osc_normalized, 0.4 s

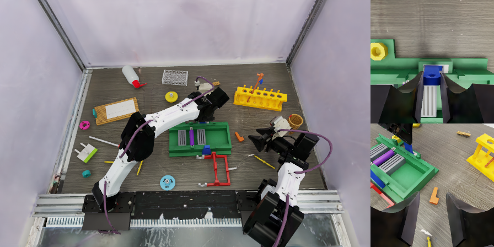R 238 -287 141, 76 63 -17, 64 -77 1, 41. L 358 -83 85, 59 3 -80, 3 -100 -1, 24. Camera -171 -29 950, 50 2 -87, -1 -100 -3

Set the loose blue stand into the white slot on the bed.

[0.000, 0.000, 0.000, 0.000, 0.000, 0.000, 0.06, -0.005, 0.006, -0.049, -0.020, -0.017, -0.002, 0.77]
